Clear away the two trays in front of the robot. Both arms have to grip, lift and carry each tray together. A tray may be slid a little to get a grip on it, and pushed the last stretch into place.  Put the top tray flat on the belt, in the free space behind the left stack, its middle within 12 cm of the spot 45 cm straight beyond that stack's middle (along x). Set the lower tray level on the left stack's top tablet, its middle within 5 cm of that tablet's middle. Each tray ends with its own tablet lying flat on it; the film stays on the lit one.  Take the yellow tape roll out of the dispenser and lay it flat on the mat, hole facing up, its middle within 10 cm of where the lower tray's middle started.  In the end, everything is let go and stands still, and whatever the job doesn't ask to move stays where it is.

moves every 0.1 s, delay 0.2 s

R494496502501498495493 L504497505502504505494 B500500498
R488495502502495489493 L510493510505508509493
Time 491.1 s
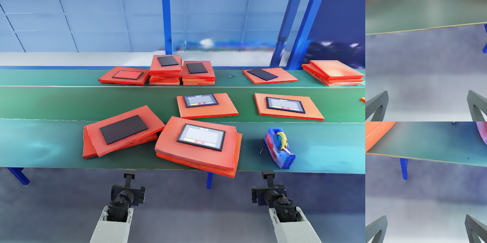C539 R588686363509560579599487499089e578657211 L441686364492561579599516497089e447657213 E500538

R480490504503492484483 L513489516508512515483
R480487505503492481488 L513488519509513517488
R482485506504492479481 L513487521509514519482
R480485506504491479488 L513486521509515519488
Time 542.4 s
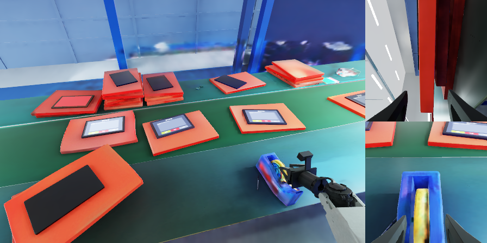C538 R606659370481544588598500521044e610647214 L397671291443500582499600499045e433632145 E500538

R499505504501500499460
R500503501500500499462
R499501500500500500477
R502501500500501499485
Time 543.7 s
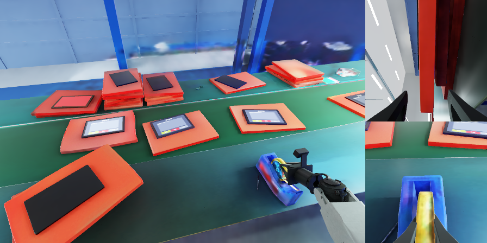C538 R605655373482546587598501520016e609648218 L397671291443500582499600499045e433632145 E500538

R500465502
R499479501
R499489501e507497502
R499497500e506498500
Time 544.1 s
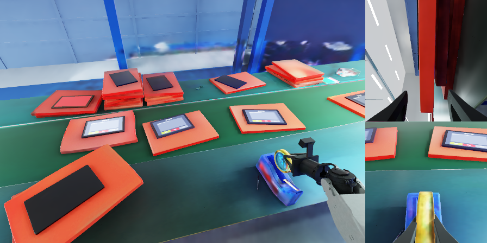C538 R605644373482545587598500520016e611647220 L397671291443500582499600499045e433632145 E500538

R501498500
R499498500
R498498500
R498499500
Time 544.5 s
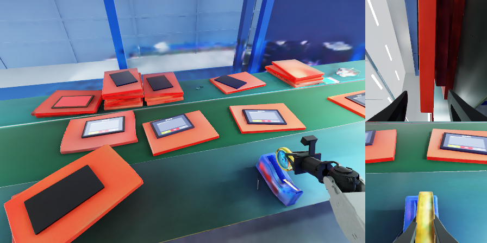C538 R606642373482544588598500520016e612646220 L397671291443500582499600499045e433632145 E500538

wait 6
R483501497501498495490
R467501493503495491490
R447502490505491488490
R442505487505491485490
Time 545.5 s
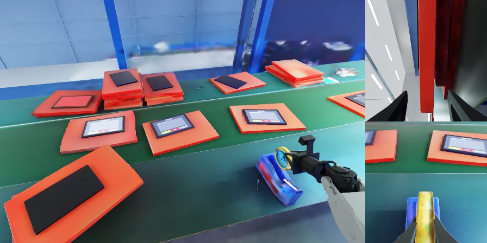C538 R602642373483544588598496521016e612646220 L397671291443500582499600499045e433632145 E500538

R441508487506490483490
R443506488507489482490
R450511490507489480490
R454515491508489479490
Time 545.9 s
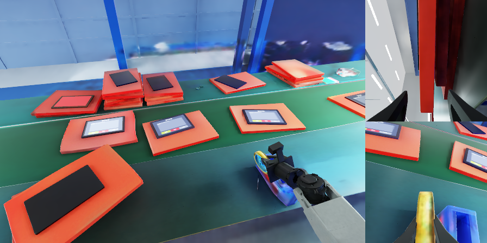C538 R576644368479541589590473534016e613646217 L397671291443500582499600499045e433632145 E500538

R456516493509488479490
R457515494509488479490
R457516496509488479490
R457517497509489478490
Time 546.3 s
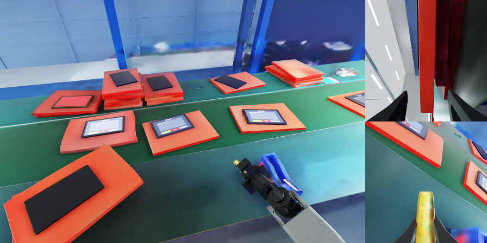C538 R555652363474538589571445544016e617644219 L397671291443500582499600499045e433632145 E500538

R456516496509488478490
R456515497510488479490
R457515498510488479490
R456517498509489478490
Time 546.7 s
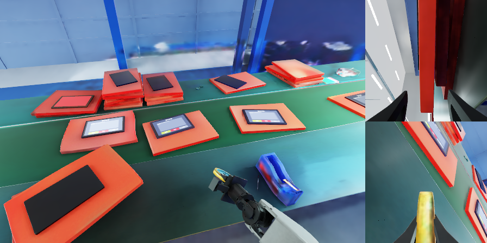C538 R534660359469537588542423547016e618642226 L397671291443500582499600499045e433632145 E500538

R454515498509488478490
R453513499509488479490
R458512501508490483490
R464512502508492486490
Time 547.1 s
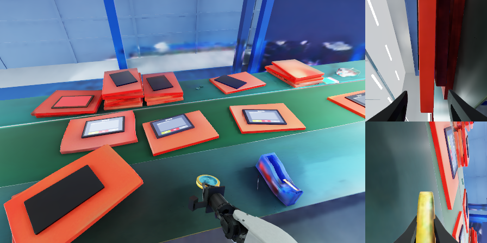C538 R516670355465538586506409542016e616641236 L397671291443500582499600499045e433632145 E500538

R478515502505495491490
R490516504503498495490
R498514504
R500512504
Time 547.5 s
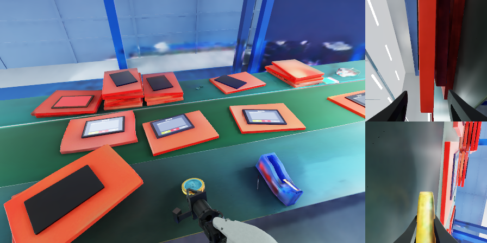C538 R503677353462538584486407535016e611641243 L397671291443500582499600499045e433632145 E500538

R500506503
R499502501
hold
hold
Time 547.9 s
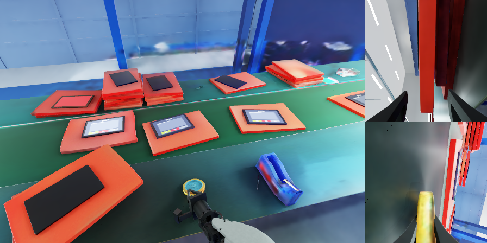C538 R504681355463537585485407534016e610641244 L397671291443500582499600499045e433632145 E500538

R499501502500501499504
R499501502499501499500
R498502503498500499514
R498503503497500499509
R499503502497501499519
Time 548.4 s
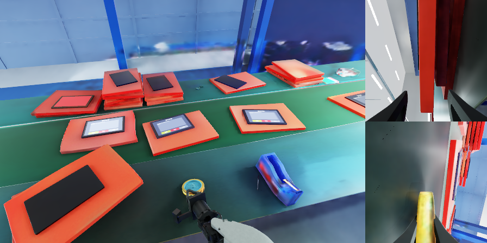C538 R504681355463538585485407535017e609642244 L397671291443500582499600499045e433632145 E500538

R500502501498501499512
R502502494498500499514
R505502488498500499508
R508498481500500500507
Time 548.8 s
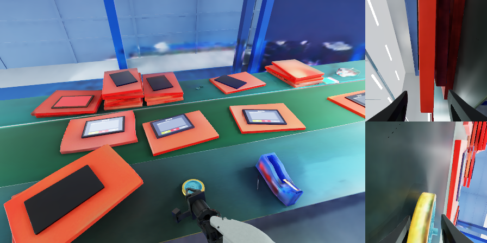C538 R503682355464542583483409538037e609641244 L397671291443500582499600499045e433632145 E500538

R513496477
R516491474501501500507
R515483473502501500506
R513472474503500500510
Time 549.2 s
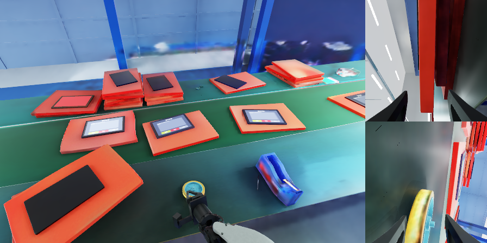C538 R505679348463541583484409538045e613640241 L397671291443500582499600499045e433632145 E500538

R513467475503500501508
R513471478503500501509e517496478
R511478481502500500505e512499477
R506492487
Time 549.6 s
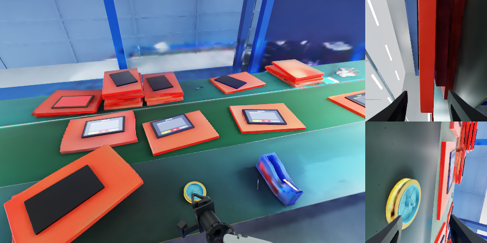C538 R510665337462536585485407533056e622638235 L397671291443500582499600499045e433632145 E500538

R501502492
R501502499
R501501500
R502501501
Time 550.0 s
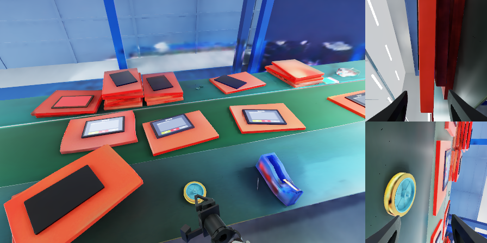C538 R511663334463536585486407533058e624638231 L397671291443500582499600499045e433632145 E500538

hold
hold
hold
hold
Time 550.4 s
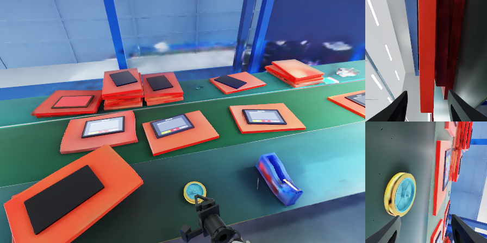C538 R511663334463536585486407533058e624638231 L397671291443500582499600499045e433632145 E500538

hold
hold
hold
hold
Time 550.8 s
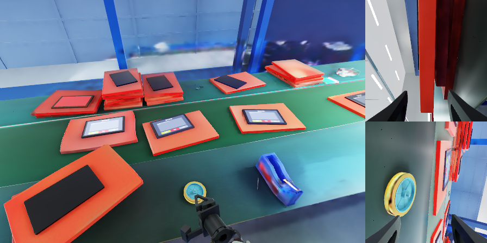C538 R511663334463536585486407533058e624637231 L397671291443500582499600499045e433632145 E500538

hold
hold
hold
hold
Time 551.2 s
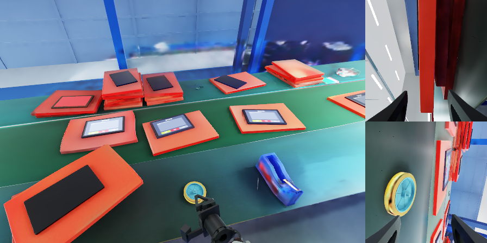C538 R511663334463536585486407533058e624637231 L397671291443500582499600499045e433632145 E500538

done
